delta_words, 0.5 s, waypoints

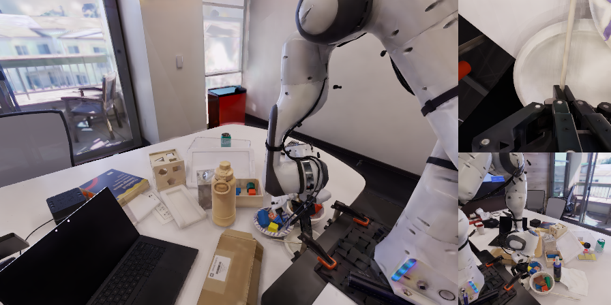R 276 633 523, 15 93 -34, 19 31 93, 4. Camera 667, 1 48 88, 100 -1 0

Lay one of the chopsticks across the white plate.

R left 1 down 8 away 3 tipaway 1 ccw 1 tipleft 1 close 4
